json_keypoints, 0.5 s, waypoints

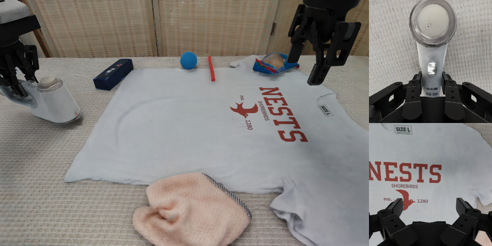R 447 -238 164, -2 0 -100, -100 0 2, 85. L 527 385 97, -1 4 -100, -97 26 2, 29. Camera 102 -15 346, 74 1 -67, -1 -100 -3
{"right": {"points": [449.7, -238.2, 283.9, 499.7, -238.5, 162.8, 394.9, -238.4, 164.9]}, "left": {"points": [527.5, 380.3, 216.5, 503.1, 391.0, 97.0, 550.1, 378.4, 96.2]}}

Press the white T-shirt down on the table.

{"right": {"points": [447.0, -236.5, 286.6, 497.1, -235.6, 165.6, 392.2, -236.1, 167.7]}, "left": {"points": [523.8, 387.5, 202.0, 514.2, 390.3, 82.0, 533.5, 385.1, 82.0]}}
